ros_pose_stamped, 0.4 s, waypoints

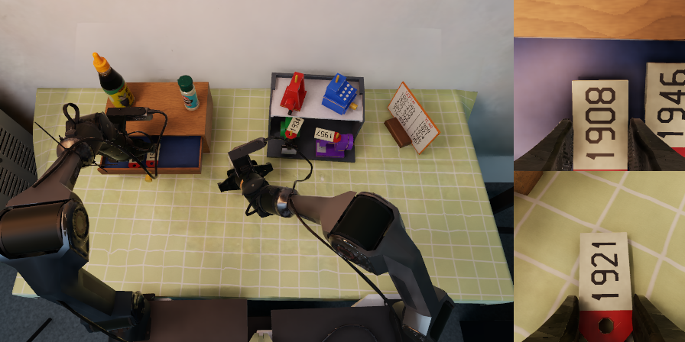R 365 81 18, 60 26 -75, 42 -91 2, 29. L 366 341 93, 23 0 -97, 3 -100 1, 29. Camera -13 19 861, 40 2 -91, 2 -100 -1
right_pose: {position: {x: 0.3645, y: 0.0806, z: 0.0183}, orientation: {x: -0.913, y: -0.204, z: -0.346, w: 0.066}}
right_gripper: {position: 0.0292}
left_pose: {position: {x: 0.3657, y: 0.3412, z: 0.0934}, orientation: {x: 0.993, y: 0.018, z: 0.115, w: 0.004}}
left_gripper: {position: 0.0289}

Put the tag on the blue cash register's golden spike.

right_pose: {position: {x: 0.3588, y: 0.0964, z: 0.1074}, orientation: {x: -0.861, y: -0.277, z: -0.427, w: 0.016}}
right_gripper: {position: 0.0000}
left_pose: {position: {x: 0.3658, y: 0.2870, z: 0.1369}, orientation: {x: 0.989, y: 0.079, z: 0.125, w: 0.002}}
left_gripper: {position: 0.0000}
